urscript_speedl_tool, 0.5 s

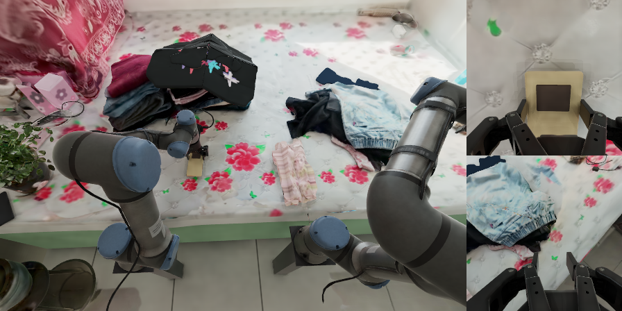R 767 591 510, 29 90 32, 74 0 -67, 43. L -192 974 621, 0 100 0, 100 0 -3, 76. Camera 992, 0 84 55, 100 0 0

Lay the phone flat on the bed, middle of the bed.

speedl(in_tool([0.000, 0.000, 0.000, 0.00, 0.00, 0.00]), a=5) # right
rq_move(129) # right
speedl(in_tool([0.000, 0.000, 0.010, 0.00, 0.00, 0.00]), a=5) # left
rq_move(80) # left
